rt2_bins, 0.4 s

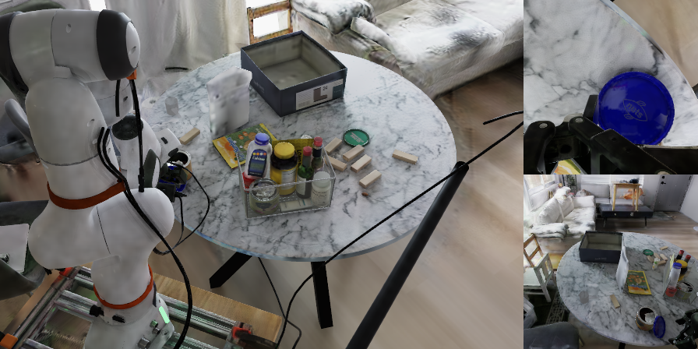R 360 126 73, 36 10 -93, -23 97 2, 85. Camera -408 -471 1058, 65 25 -71, 36 -93 -1

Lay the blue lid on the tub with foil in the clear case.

0 138 130 100 128 128 128 0
